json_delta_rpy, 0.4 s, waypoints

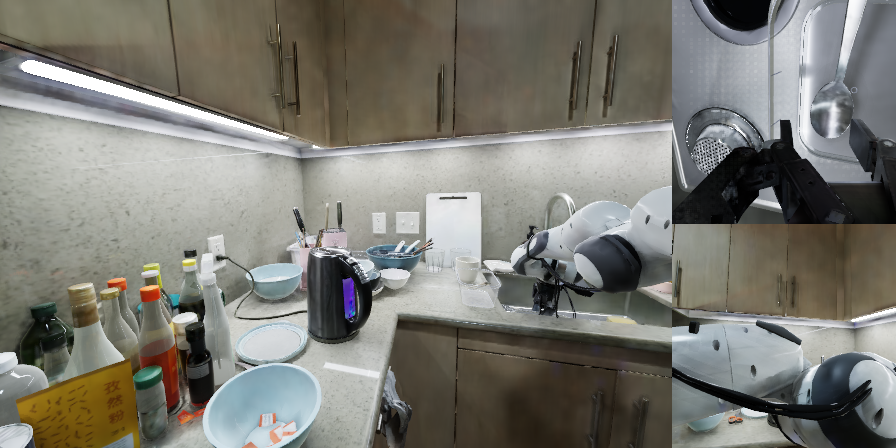R 488 -697 -82, 21 -22 -95, -54 78 -30, 47. Camera 169 468 426, 80 -59 -15, -60 -80 -4

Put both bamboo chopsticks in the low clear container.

{"arm": {"position": {"x": -21.1, "y": 70.0, "z": 180.1}, "rotation": {"roll": 5.0, "pitch": 2.3, "yaw": -19.6}}}
